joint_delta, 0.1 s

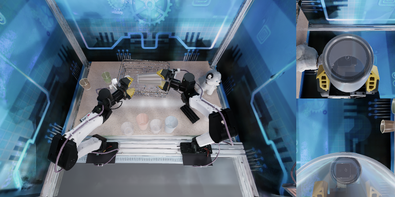R joints 19 85 49 36 -46 90, 357 -53 293, 42 91 1, 1 1 -100, 81. L joints -24 61 32 29 21 -91, 307 99 289, 70 -71 0, 0 0 100, 93. Camera -170 1 957, 50 1 -87, 1 -100 0

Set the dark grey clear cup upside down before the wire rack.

R502499499493507500490 L474583542557474494501
